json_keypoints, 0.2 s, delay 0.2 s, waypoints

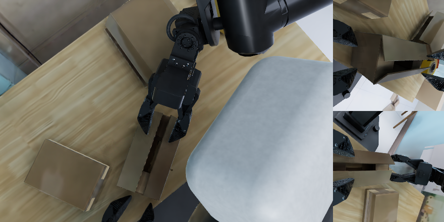R 230 36 159, -32 57 -75, 86 51 3, 42. L 150 161 63, 27 -75 -61, -83 -50 24, 44. Camera 143 89 1048, 13 -11 -99, -64 -77 0
{"right": {"points": [267.6, -33.2, 249.4, 202.8, 19.8, 158.1, 256.3, 51.5, 159.7]}, "left": {"points": [118.5, 250.3, 136.0, 123.7, 145.1, 70.3, 176.9, 176.7, 54.9]}}

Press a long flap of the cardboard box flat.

{"right": {"points": [265.7, -21.2, 243.2, 198.5, 30.2, 152.6, 251.3, 62.3, 152.7]}, "left": {"points": [125.3, 254.8, 135.4, 127.5, 148.3, 72.1, 178.4, 178.6, 53.2]}}
